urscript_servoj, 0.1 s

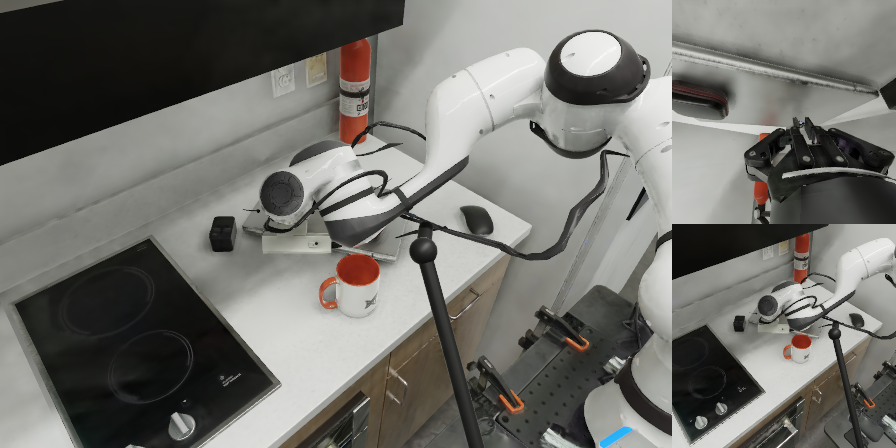R joints -32 68 66 -102 -118 101 116, 723 127 58, 56 -47 -69, 64 77 0, 13. Camera 46 581 741, 57 -47 -67, -64 -77 0
servoj([-0.5588, 1.1875, 1.1538, -1.7731, -2.0599, 1.7577, 2.0324])
rq_move(214)

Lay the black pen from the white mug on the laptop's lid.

servoj([-0.5049, 1.2189, 1.1258, -1.7256, -2.0742, 1.7230, 2.0639])
rq_move(254)
